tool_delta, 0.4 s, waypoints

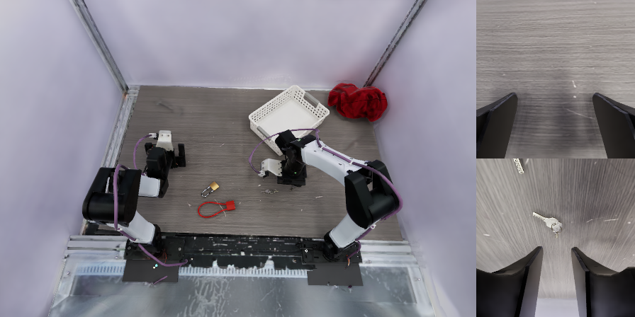R 230 887 385, -1 100 0, 5 0 100, 36. L -270 899 512, -2 41 91, 100 5 0, 89. Camera 933, 1 88 48, 100 -1 0

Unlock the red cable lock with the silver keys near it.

R501500531501500501499 L500500500
